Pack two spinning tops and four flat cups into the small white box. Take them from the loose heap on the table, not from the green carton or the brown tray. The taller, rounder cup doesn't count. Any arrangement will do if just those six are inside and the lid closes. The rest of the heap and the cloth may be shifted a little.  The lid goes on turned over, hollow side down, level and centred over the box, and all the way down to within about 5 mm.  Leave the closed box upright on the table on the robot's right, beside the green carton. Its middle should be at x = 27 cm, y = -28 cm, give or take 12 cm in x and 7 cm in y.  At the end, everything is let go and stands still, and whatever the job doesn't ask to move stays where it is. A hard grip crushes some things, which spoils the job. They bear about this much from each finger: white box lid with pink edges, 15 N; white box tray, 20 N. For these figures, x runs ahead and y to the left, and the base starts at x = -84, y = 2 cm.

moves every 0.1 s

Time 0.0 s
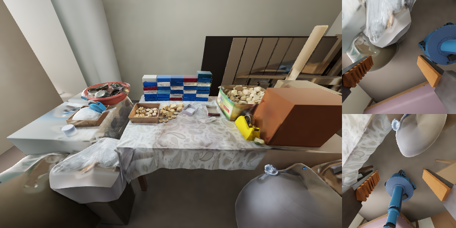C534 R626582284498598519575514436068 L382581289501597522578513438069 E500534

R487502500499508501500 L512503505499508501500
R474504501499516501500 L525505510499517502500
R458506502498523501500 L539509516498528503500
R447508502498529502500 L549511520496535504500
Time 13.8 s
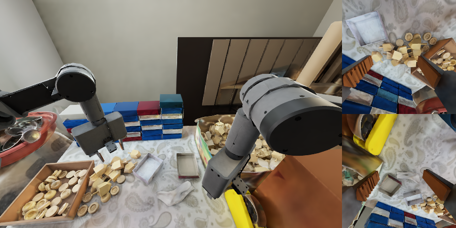C535 R535590288500600499422499437068 L444592318500600500429500430069 E500534

hold
hold
hold
E537629
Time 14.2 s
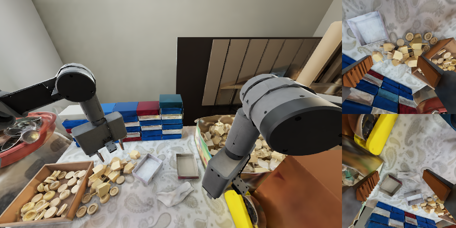C535 R535590288500600499422499437068 L444592318500600500429500430069 E501538

E537629
E514585
E501522
hold
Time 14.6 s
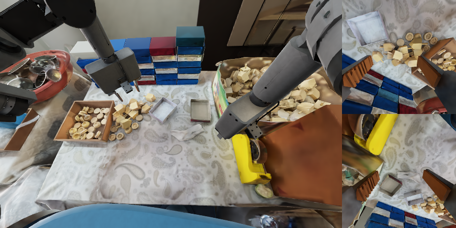C559 R540589285499600499415499447068 L453590326500600500421500439069 E507560

hold
L492506495500485500476
L484513490500470500476
L478516488500462500492
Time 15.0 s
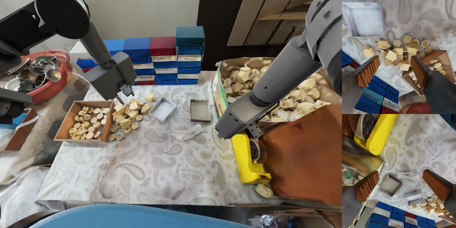C560 R541588284500600499416499446068 L450593321500600500444500417047 E507560

L475518486500457500500
L473521485497456499500
L474523485494455499500
L474526485489456497500
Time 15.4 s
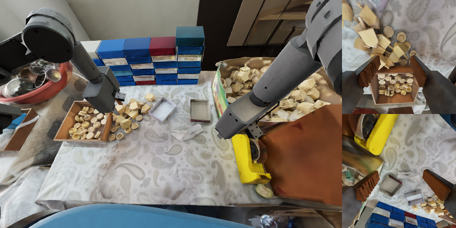C560 R541588284500600499416499446068 L439602315503600494510493401046 E507560

L475527485486457495500
L476528485484458494500
L477528485484459494500
L483520490488470496500
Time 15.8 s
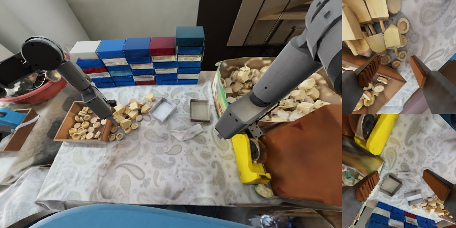C560 R541587285500600499416499446068 L430614309519596478564471429046 E507560

L488513493493481497500
L495507497497491498500
L499502500
hold
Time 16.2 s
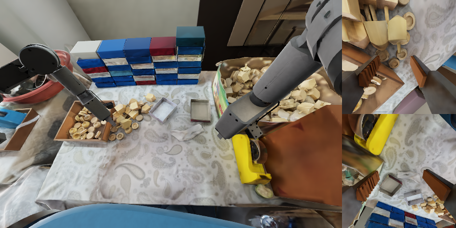C559 R540589285500600499415499447068 L426617309524594476571466438046 E507560

hold
hold
L505508497496500506474
L510515495493499512474
L510516494496500509492
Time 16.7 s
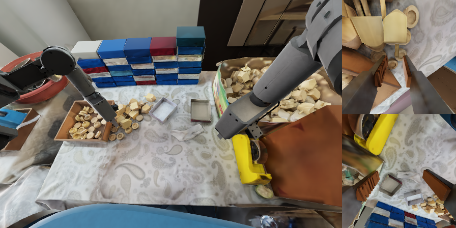C559 R540589285500600499415499447068 L429621308515595471574470440022 E507560

L507515495498501504500
L504513496
L502511496
L500506498500500500485
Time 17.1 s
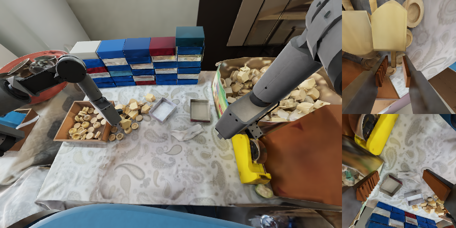C560 R541587284500600499416499446068 L432625304513594470575471441015 E507560

L500501500500500500485
hold
hold
hold
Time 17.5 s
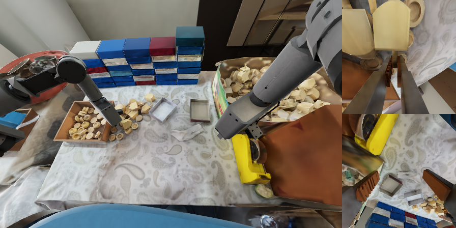C560 R541587284500600499416499446068 L432626304513594470575471441007 E507560

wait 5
L501495500
L502489499
L503482498
L503478498
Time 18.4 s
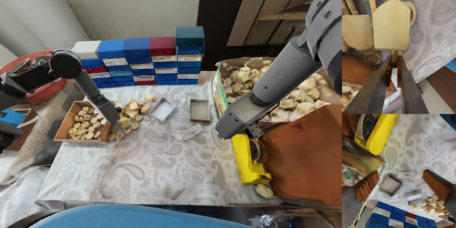C560 R541587284500600499416499446068 L432621304513595470576471441007 E507560

L516475510504514502500
L529474522508527503500
L540484530511537503500
L547494535513544502500
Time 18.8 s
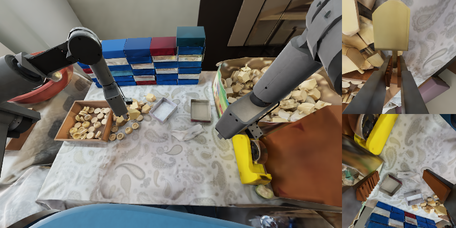C559 R540589285500600499415499447068 L445613316498598480540483410007 E507560

L551498537514545500500
L552499538514546498500
L551501536513545496500
L550502536512544494500
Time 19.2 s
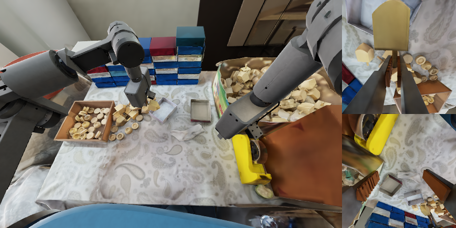C559 R540589285500600499415499447068 L466612332498600503470503405007 E507560

L543510531510536493500
L537517526507528494500
L524515517504518496500
L515512509502509497500
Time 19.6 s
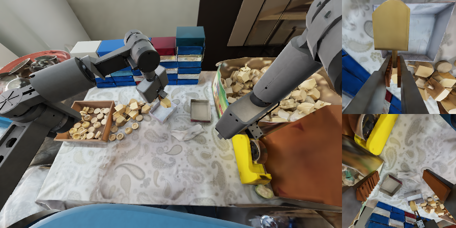C560 R541588284500600499416499446068 L481617340509599512439515422007 E507560

L507506504501504499500
L502501500
hold
hold
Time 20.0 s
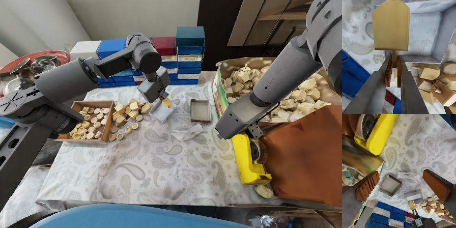C560 R541588284500600499416499446068 L482618341510599512438515423007 E507560

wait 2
L502507503
L504513506
L503515504
L502515502
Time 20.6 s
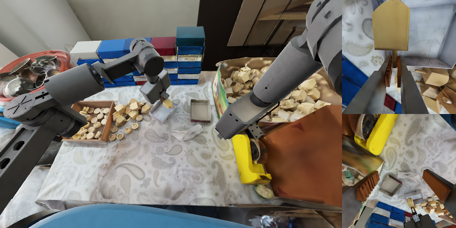C560 R541588284500600499416499446068 L483623343509599512438515423007 E507560

L502514502
L503513502
L503510502
L502507502
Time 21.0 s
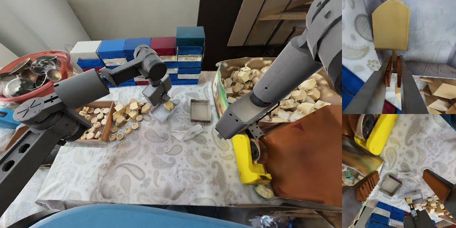C560 R541588284500600499416499446068 L483628344509599512438515423007 E507560

L501503501499501501507
L500501499499500501507
hold
hold
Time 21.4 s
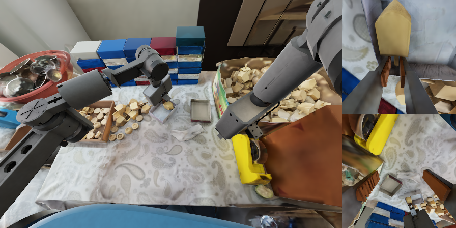C560 R541588284500600499416499446068 L484629344509599512437514423013 E507560

hold
hold
L500491500
L500482500
L486477488499514501532
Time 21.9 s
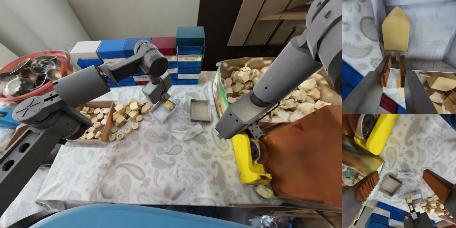C560 R542588284500600499415499447068 L483624342509599511433514427025 E507560

L472475475498528502532
L460485467498536503508
L454495462498542504500
L451499460498544505500
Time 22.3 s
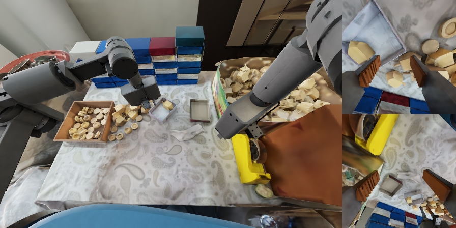C560 R541587284500600499416499446068 L466618327507600503403508477045 E507560

L451501459499544506500
L458506464500536505500
L464512469500529504500
L476512479500520502500
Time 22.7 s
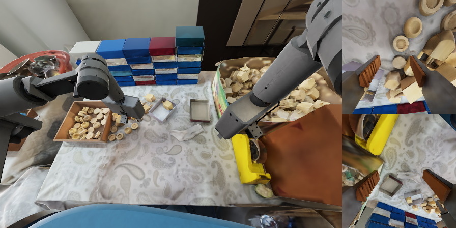C560 R541587284500600499416499446068 L450621313501600500404501528045 E507560

L485510488500510501500
L494505494500504501500
L499501499
hold
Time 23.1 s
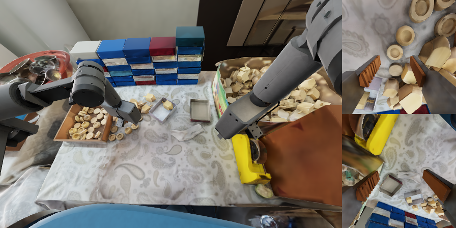C560 R541587284500600499416499446068 L447623310500600500406500535045 E507560

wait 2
L501509500
L502517501
L502517500
L501516500
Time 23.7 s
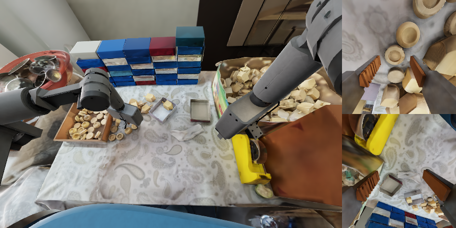C560 R541587284500600499416499446068 L447630311500600500406500535045 E507560

L501515500
L500513500
L500507499499499500484
L500502500499499500484
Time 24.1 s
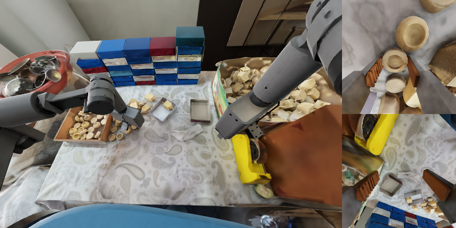C560 R541587284500600499416499446068 L447634311500600499406500534034 E507560

L500500500500500500494
L500500500500500500495
L500500500500500500495
L500500500500500500505
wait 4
L500495500
L500489500
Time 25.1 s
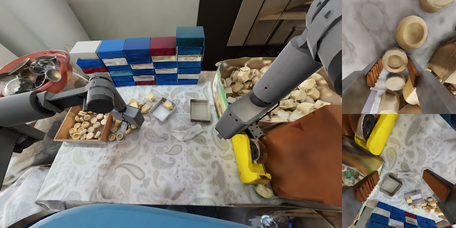C560 R541587284500600499416499446068 L447632311500600500406500534034 E507560

L500483500
L500479500
L517478507501505500500
L533478514501510500500
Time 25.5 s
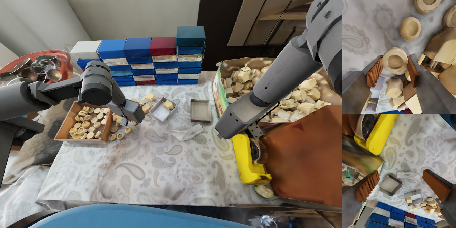C559 R540589285500600499415499447068 L451625315500600500408500539034 E507560

L546488518500513500500
L554497522500515500500
L550500519500513500500
L545500516500511500500
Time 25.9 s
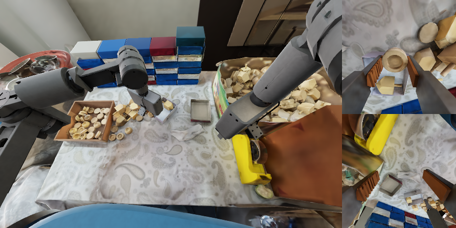C560 R541587284500600499416499446068 L473622322500600500417500556034 E507560

L531499511500507500500
L518499506500504500500
L509500503
L503500501
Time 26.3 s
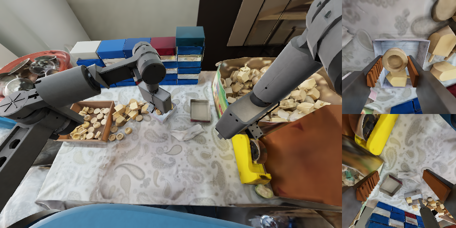C560 R541587284500600499416499446068 L480621324500600500421500561034 E507560

hold
hold
hold
L500511500
L500521501
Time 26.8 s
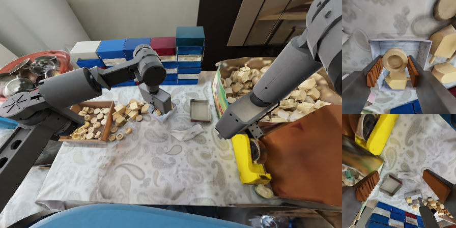C560 R541587284500600499416499446068 L480623324500600500421500561034 E507560

L500523500
L500521499
L501516496
L501510494
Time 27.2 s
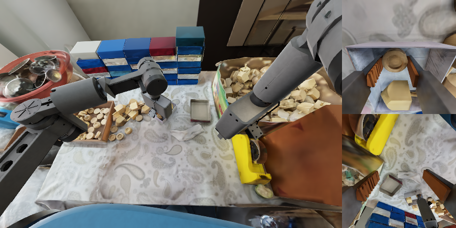C560 R541587284500600499416499446068 L480632324500600500421500561034 E507560

L501504496500499500514
L500501500500499500505
hold
hold
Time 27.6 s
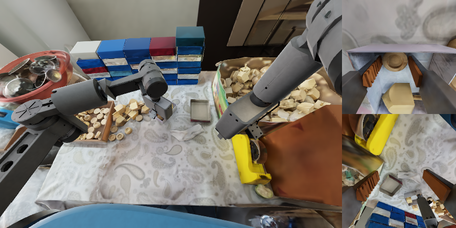C560 R541587284500600499416499446068 L480633323500600500421500561040 E507560

hold
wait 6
L500494500
L500487500
L500480500
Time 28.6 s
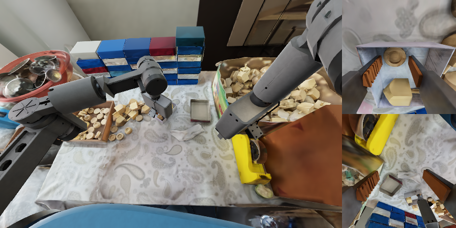C560 R541587284500600499416499446068 L480629323500600500421500561040 E507560

L500475500
L486473498500481500505
L472472495500462500505
L463485495500453500500
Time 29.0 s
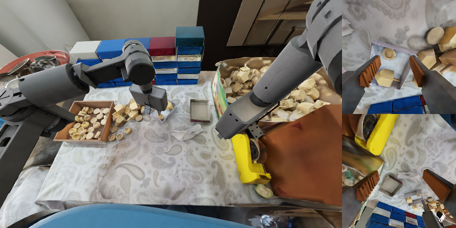C560 R541587284500600499416499446068 L475619322500600500406500535044 E507560

L460497495500449500500
L459504495500449500500
L460508496500450500500
L471511496500467500500
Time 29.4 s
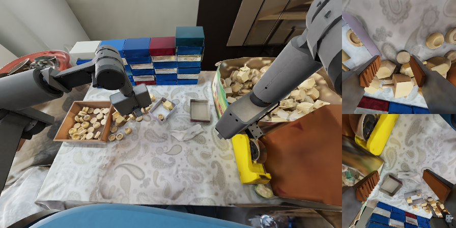C560 R541587284500600499416499446068 L456620319500600500412500453044 E507560

L483513498500484500500
L492508499500493500500
L498502500
hold
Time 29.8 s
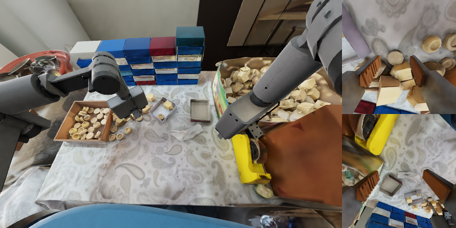C560 R541587284500600499416499446068 L453623318500600500417500444044 E507560

hold
L500511499500504500500
L501523499500508500500
L500524500499504500500
L499521501
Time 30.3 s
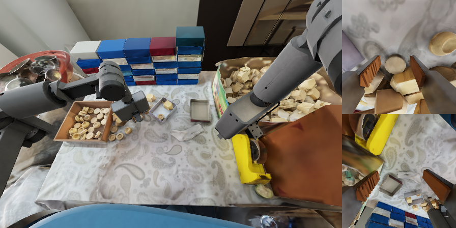C560 R541587284500600499416499446068 L453631319500600499414500450044 E507560

L497512506
L494505511
L496502507500500500485
L499500501500500500485
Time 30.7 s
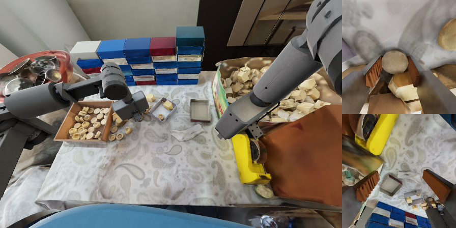C560 R541587284500600499416499446068 L452634321500600499414499449035 E507560

L500500500500500500494
L500500500500500500494
L500500500500500500494
L500500500500500500504
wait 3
L500495499
L501490499
L502483498
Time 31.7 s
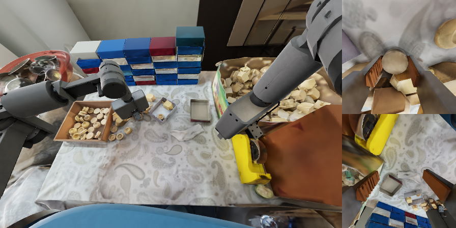C560 R541587284500600499416499446068 L452631321500600500413500450035 E507560

L502479497
L509471501501509500500
L516464504500519500500
L528475507500532500500
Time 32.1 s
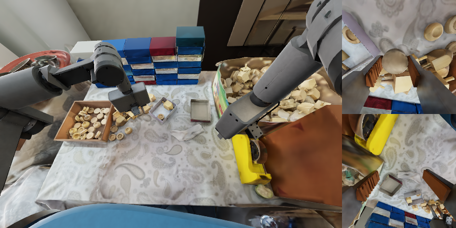C560 R541587284500600499416499446068 L457618322500600500404500471035 E507560

L538488510501542499500
L542496509500544500500
L542499510500544500500
L538506509500538500500
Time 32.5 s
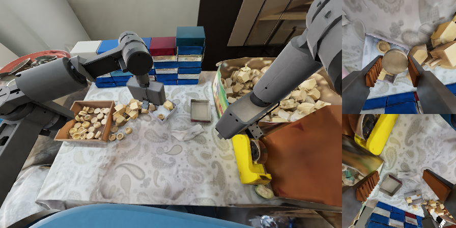C560 R541587284500600499416499446068 L474617327500600500407500537035 E507560

L534512507500532500500
L524512503500521500500
L513510503500510500500
L506506501500505500500
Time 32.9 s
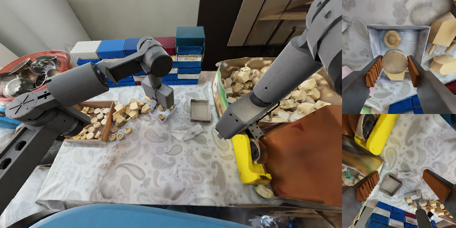C560 R541587284500600499416499446068 L483621329500600499421501561035 E507560

hold
hold
hold
L501506501
L502512502
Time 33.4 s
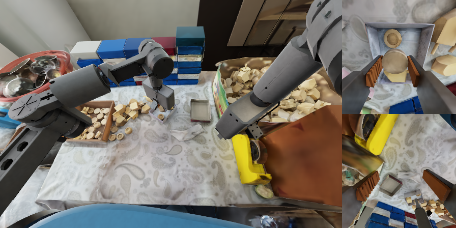C560 R541587284500600499416499446068 L483623329500600500421501561035 E507560

L502515501
L501517499
L503511501
L506505504
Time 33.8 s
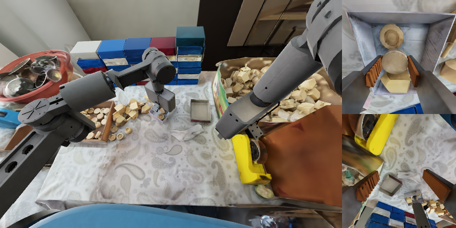C560 R541587284500600499416499446068 L484629330500600499421501561035 E507560

L505507501
L503511499
L501510499
L501507499
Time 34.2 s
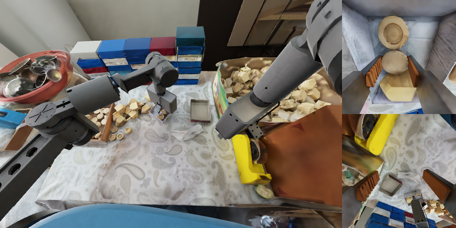C560 R541587284500600499416499446068 L485632330500600499421501561035 E507560

L500503500501500500514
hold
L500500500500500500495
L500500500499500500490
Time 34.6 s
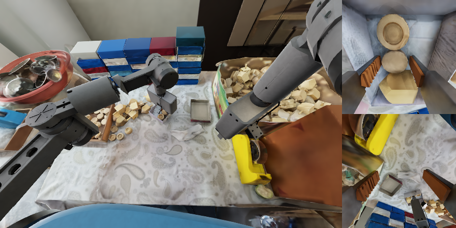C560 R541587284500600499416499446068 L485633330500600500421500561042 E507560

hold
hold
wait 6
L500494500
L500488500
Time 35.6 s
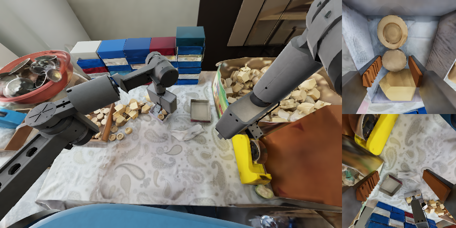C560 R541587284500600499416499446068 L485632330500600500421500561040 E507560

L500481501
L500476500
L484483490501480500505
L467490480501460500505
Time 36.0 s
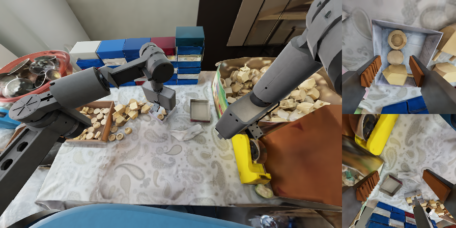C560 R541587284500600499416499446068 L481623326500600501409500542043 E507560

L460496476500457500500
L456498479500453500500
L458499477500454500500
L458500477500454500500
